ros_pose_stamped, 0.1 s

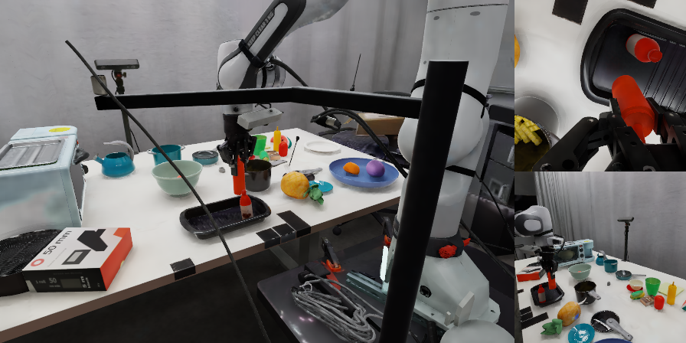R 449 205 138, -3 -1 -100, -33 94 0, 33. Camera -338 570 485, 82 -44 -38, -48 -88 0
pose: {position: {x: 0.4488, y: 0.2046, z: 0.1381}, orientation: {x: 0.169, y: -0.985, z: 0.004, w: 0.014}}
gripper: {position: 0.0333}

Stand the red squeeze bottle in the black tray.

pose: {position: {x: 0.4409, y: 0.2099, z: 0.1096}, orientation: {x: 0.181, y: -0.983, z: 0.001, w: 0.001}}
gripper: {position: 0.0000}
